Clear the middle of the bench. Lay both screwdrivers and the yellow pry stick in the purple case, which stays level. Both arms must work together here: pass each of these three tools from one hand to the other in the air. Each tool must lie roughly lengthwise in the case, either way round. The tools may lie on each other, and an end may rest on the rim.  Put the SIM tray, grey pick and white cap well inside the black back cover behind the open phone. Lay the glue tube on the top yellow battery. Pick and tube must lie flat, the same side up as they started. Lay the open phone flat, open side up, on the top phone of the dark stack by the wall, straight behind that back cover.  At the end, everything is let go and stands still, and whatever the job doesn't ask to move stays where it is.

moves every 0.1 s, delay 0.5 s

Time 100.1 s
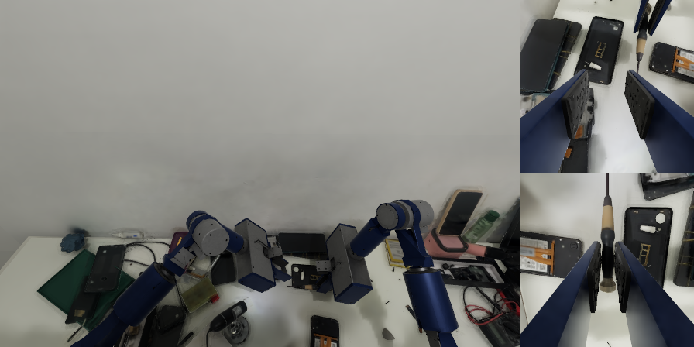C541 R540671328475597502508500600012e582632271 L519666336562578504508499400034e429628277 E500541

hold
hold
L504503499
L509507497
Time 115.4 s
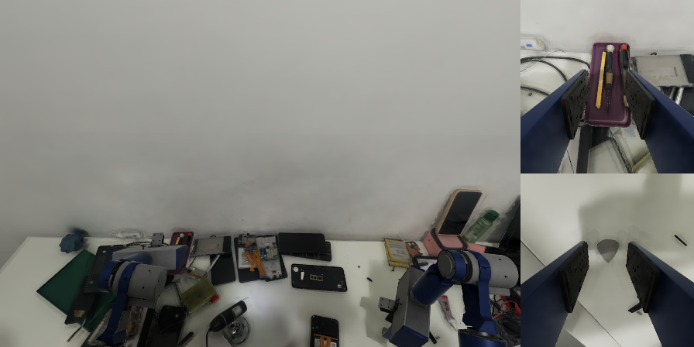C541 R582683306500600499552501586035e587640246 L431667356497577564600500505034e436635240 E500541

R500504499
R500504499500499500500
R500504500
R500504501501499500500
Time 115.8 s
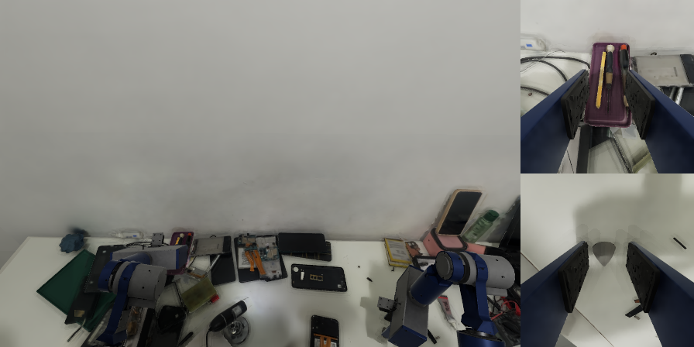C541 R583685307500600500551500586035e587640246 L431667356497577564600500505034e436635240 E500541

R500505500
R500503499
R500503500
R500504500
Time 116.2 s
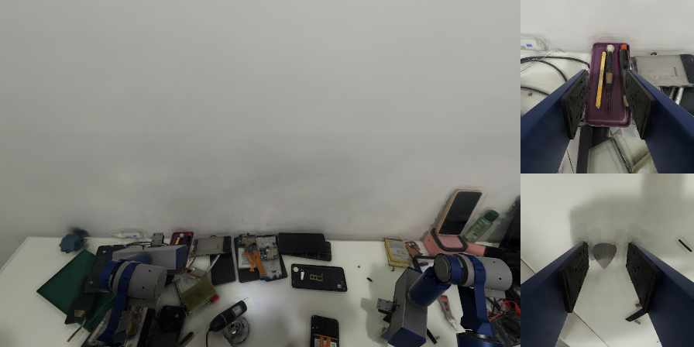C541 R583687307500600500550500587035e588640245 L431667356497577564600500505034e436635240 E500541

R500503500
R500502500
R500503500
R500502500
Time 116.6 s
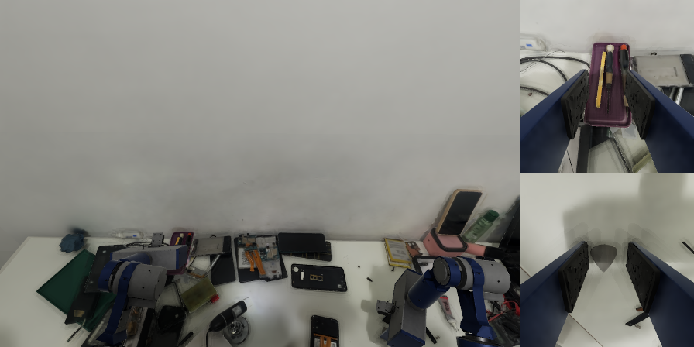C541 R583689307500600501549499587035e588640243 L431667356497577564600500505034e436635240 E500541

hold
hold
hold
R500501500
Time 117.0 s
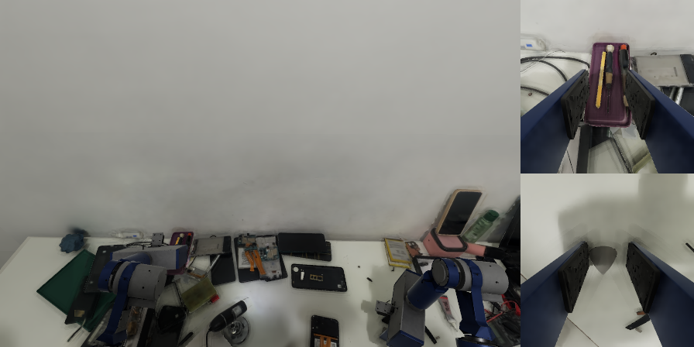C541 R583690308500600501549499587035e588640243 L431667356497577564600500505034e436635240 E500541

R500501500
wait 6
R500501500500499500488
R500501500500499500488
R500500500500500500494
hold
hold
hold
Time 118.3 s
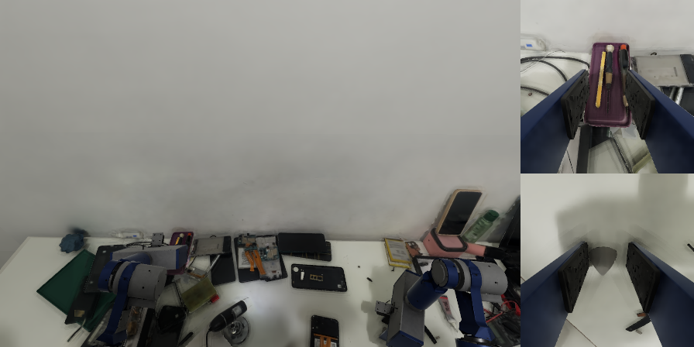C541 R583690308500600501548499587032e588640243 L431667356497577564600500505034e436635240 E500541

R500497500500500500507
R500494500
R500491500
R500488500
R500493501
hold
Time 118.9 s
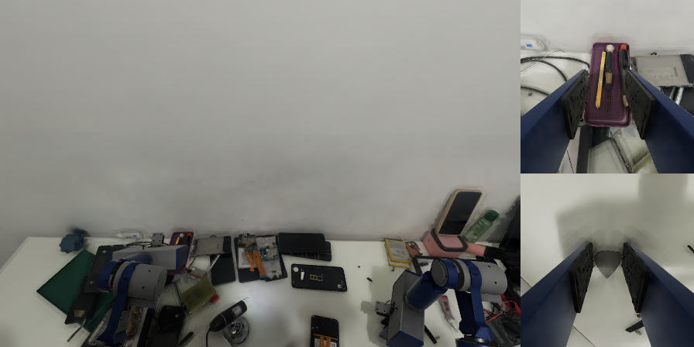C541 R582690307500600501548499588026e588640243 L431667356497577564600500505034e436635240 E500541

hold
hold
R498499502
R496499505
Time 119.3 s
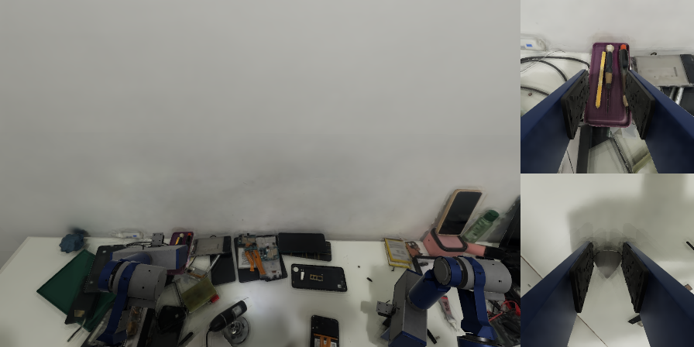C541 R582687306500600500548500588026e588640244 L431667356497577564600500505034e436635240 E500541

R496500507
R495500507
R494500506
R494500506
R495500507
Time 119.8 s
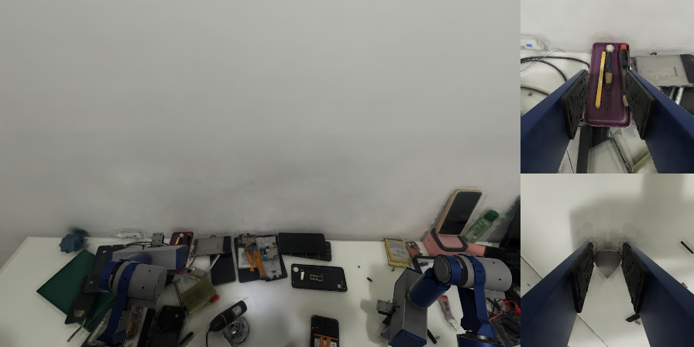C541 R582687307500600500548500588026e588640245 L431667356497577564600500505034e436635240 E500541

R495500507
R495500506
R495500506
R495500507
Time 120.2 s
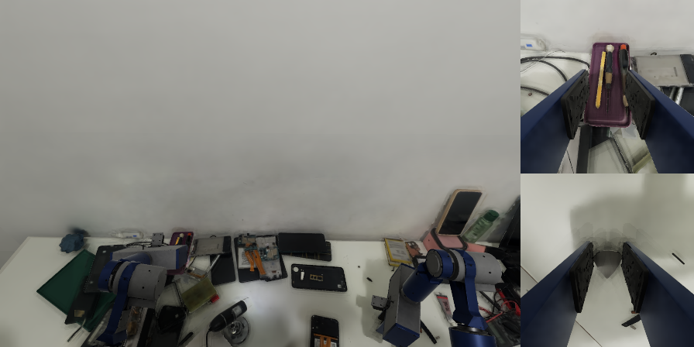C541 R580687310500600500548500588026e586640247 L431667356497577564600500505034e436635240 E500541

R495500507
R495500507
R494500506
R495500506
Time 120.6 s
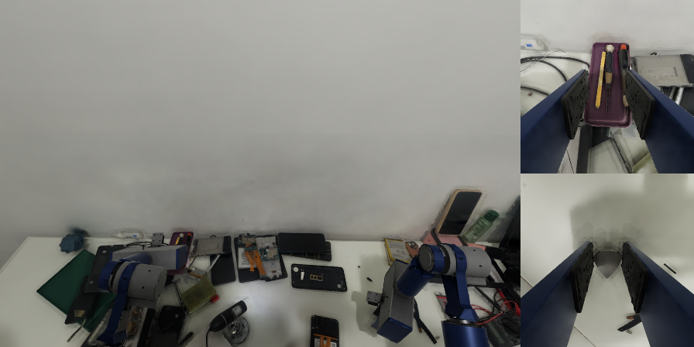C541 R578687313500600500548500588026e585639250 L431667356497577564600500505034e436635240 E500541

R495500507
R495500507
R495500506
R495500506
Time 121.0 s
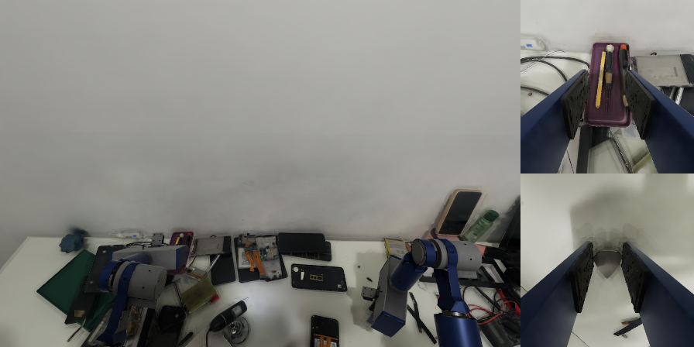C541 R576687315500600500548500588026e584639253 L431667356497577564600500505034e436635240 E500541

R494500507
R494499507
R495499506
R495500506
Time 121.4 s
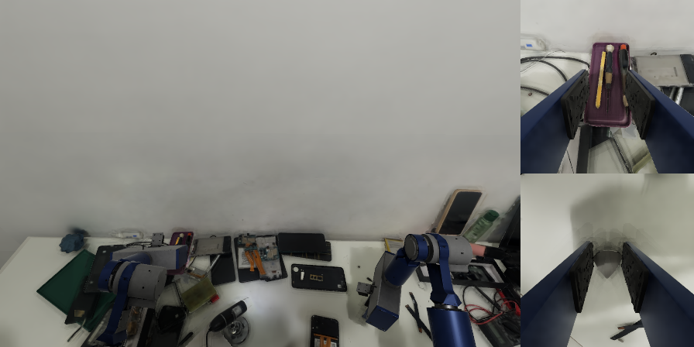C541 R573687318500600500548500588026e582638255 L431667356497577564600500505034e436635240 E500541

R495500507
R495500507
R495500506
R495500507
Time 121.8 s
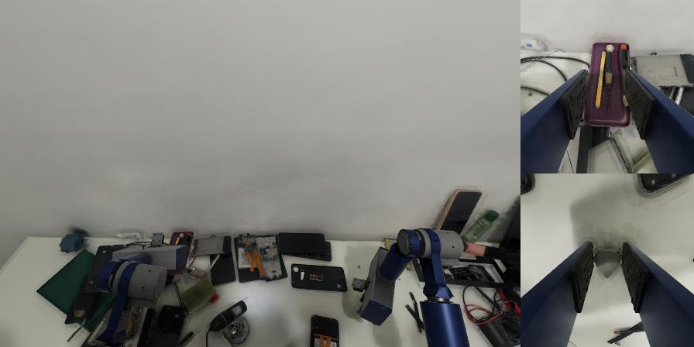C541 R571687321500600500548500588026e581637258 L431667356497577564600500505034e436635240 E500541

R494500507
R494500506
R495500506
R495500507
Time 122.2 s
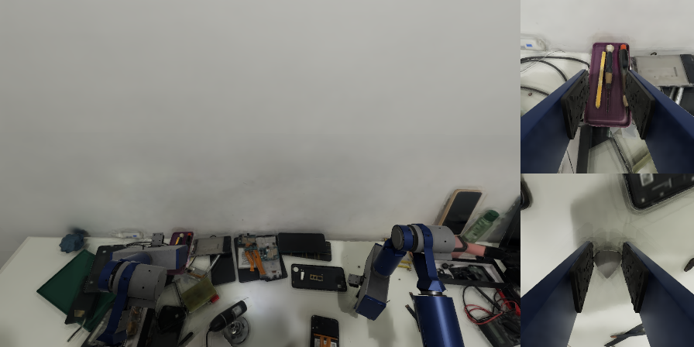C541 R569687324500600500548500588026e579636260 L431667356497577564600500505034e436635240 E500541

R495500507
R495500506
R495500506
R495500507
